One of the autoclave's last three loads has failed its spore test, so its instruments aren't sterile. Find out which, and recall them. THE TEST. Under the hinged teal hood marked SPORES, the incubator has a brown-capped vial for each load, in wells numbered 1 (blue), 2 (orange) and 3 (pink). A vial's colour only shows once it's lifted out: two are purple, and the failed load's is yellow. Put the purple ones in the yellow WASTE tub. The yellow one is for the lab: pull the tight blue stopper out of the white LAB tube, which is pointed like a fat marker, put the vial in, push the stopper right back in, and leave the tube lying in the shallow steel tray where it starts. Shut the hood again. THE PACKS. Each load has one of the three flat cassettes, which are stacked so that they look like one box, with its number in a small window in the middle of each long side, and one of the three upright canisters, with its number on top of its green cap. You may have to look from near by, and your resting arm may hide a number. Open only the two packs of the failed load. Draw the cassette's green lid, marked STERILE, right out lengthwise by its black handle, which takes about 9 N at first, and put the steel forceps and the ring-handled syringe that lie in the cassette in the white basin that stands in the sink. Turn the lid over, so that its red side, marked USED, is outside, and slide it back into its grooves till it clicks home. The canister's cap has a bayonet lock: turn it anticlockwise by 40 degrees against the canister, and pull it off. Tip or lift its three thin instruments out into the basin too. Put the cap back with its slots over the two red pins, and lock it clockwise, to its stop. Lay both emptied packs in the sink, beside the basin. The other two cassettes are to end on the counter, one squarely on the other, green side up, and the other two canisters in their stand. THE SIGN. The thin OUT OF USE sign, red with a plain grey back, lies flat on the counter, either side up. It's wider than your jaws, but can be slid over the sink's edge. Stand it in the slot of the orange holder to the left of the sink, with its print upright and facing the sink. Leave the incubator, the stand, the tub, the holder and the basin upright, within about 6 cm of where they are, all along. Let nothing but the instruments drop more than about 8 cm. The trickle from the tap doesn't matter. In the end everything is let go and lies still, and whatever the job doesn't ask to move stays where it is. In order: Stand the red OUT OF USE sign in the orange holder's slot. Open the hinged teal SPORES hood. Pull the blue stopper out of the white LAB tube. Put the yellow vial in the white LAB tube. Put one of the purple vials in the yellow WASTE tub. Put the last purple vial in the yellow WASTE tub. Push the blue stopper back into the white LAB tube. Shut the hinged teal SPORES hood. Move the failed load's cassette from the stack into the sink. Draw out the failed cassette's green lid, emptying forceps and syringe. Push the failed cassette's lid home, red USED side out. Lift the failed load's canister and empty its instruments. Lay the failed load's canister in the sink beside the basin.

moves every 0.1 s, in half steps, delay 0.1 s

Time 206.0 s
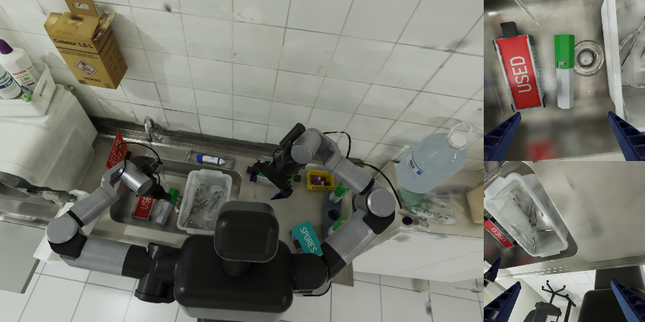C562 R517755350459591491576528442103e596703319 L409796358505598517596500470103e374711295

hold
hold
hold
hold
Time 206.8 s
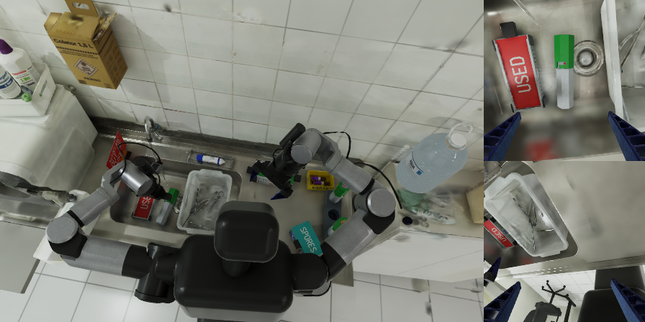C562 R517755350459591491576528442103e596703319 L410796358505598517596500470103e374711295

hold
hold
hold
hold
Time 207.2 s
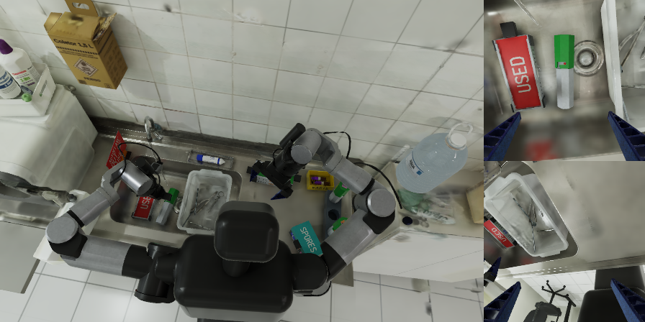C562 R517755350459591491576528442103e596703319 L410796358505598517596500470103e374711295

done
